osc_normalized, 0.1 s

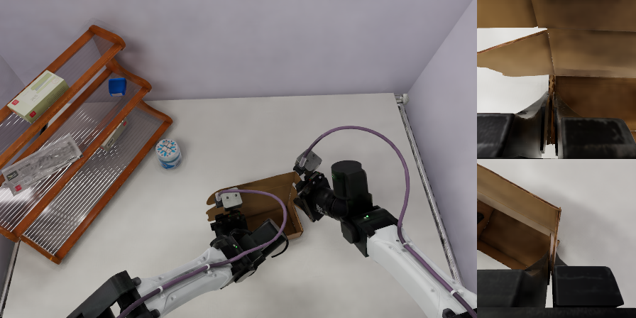R 363 -155 105, 56 53 -63, 65 -75 -5, 3. L 312 18 44, 74 19 -65, 25 -97 0, 8. Camera 58 13 918, 46 -3 -89, -4 -100 1

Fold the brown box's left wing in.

[-0.005, 0.008, -0.002, -0.011, -0.004, -0.104, 0.93, 0.000, 0.000, 0.000, 0.000, 0.000, 0.000, 1.00]
